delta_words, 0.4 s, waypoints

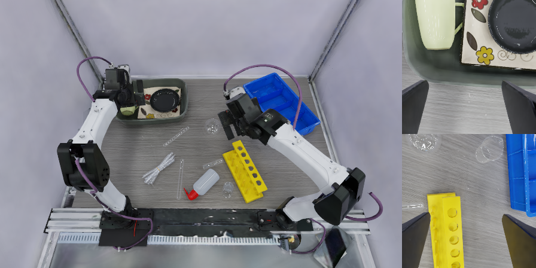R 132 714 462, -6 71 70, 92 -23 31, 86. L -316 762 620, -8 70 71, 99 1 11, 86. Camera 951, -2 86 51, 100 2 0

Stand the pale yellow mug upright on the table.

R left 51 down 11 near 32 tipnear 11 ccw 24 tipright 12 L left 57 down 70 away 94 tipnear 14 ccw 4 tipleft 12
